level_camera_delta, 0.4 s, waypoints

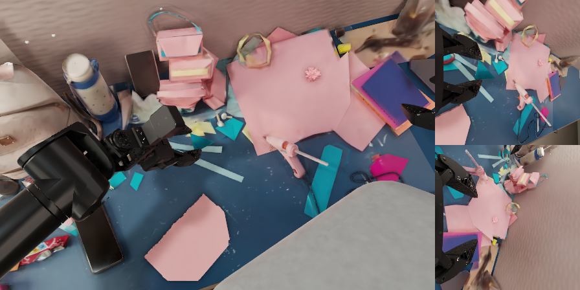R 412 639 369, -52 59 62, 77 0 64, 92. L -57 760 304, 56 73 39, 45 12 -88, 46. Camera 873, 0 93 36, 100 0 0

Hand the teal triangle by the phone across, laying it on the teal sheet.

L570476458484504502496
